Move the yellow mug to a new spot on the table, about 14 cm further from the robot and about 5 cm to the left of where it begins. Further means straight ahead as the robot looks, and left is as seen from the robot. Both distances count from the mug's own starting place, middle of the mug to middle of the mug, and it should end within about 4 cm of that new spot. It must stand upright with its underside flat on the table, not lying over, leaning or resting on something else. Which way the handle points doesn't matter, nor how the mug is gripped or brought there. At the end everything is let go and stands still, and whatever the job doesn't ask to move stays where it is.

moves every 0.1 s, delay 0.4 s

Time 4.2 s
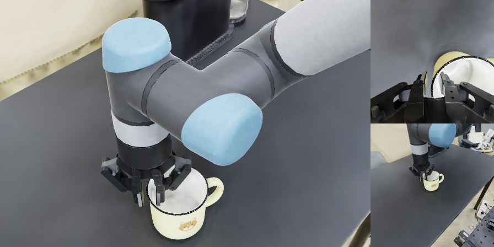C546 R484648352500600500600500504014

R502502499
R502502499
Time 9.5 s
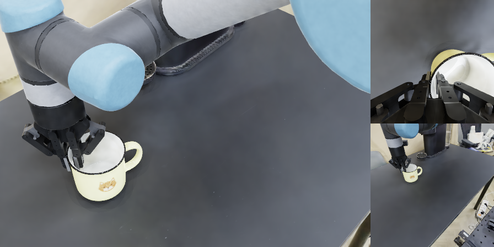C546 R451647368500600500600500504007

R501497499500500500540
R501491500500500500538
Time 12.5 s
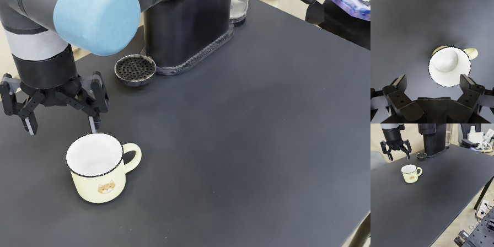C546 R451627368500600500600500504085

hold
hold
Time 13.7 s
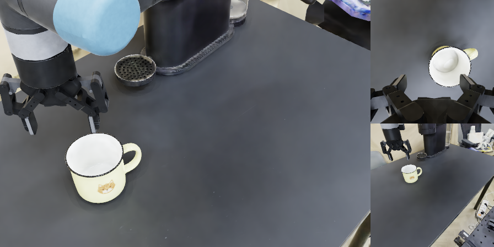C546 R451627368500600500600500504085

done
